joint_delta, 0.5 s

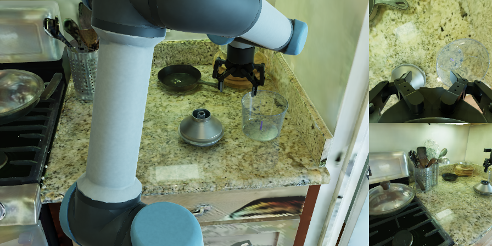R joints -213 -70 100 -119 -90 -13, 561 -210 134, 0 0 -100, -34 -94 0, 85. Camera -421 -6 763, 80 -4 -60, -5 -100 0

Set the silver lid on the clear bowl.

R579427618455500578500
